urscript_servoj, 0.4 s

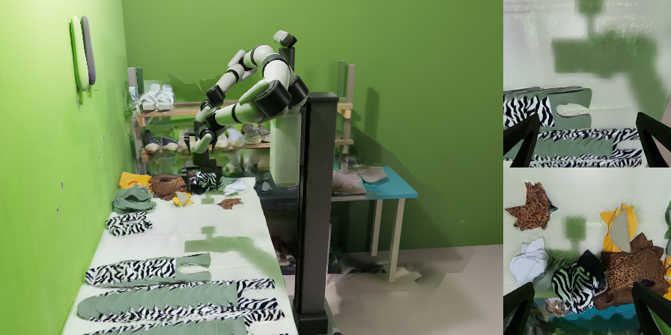R joints -55 73 -76 -142 -7 57 -57, 349 -182 236, 2 -1 -100, 100 2 2, 89. L joints -54 73 -76 -140 -6 57 -57, 339 187 225, -3 0 -100, -100 -2 3, 89. Torso joints 680. Base. Camera 309 1623 818, -9 -94 -34, -100 9 0
servoj([-0.9606, 1.2818, -1.3207, -2.4712, -0.1305, 0.9948, -0.9949]) # right
rq_move(2) # right
servoj([-0.9361, 1.2821, -1.3191, -2.4487, -0.0966, 1.0002, -0.9939]) # left
rq_move(2) # left
set_torso([0.680])
set_base([0.000, 0.000, 0.0000])

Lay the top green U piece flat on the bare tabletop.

set_base([0.019, 0.004, 0.0000])
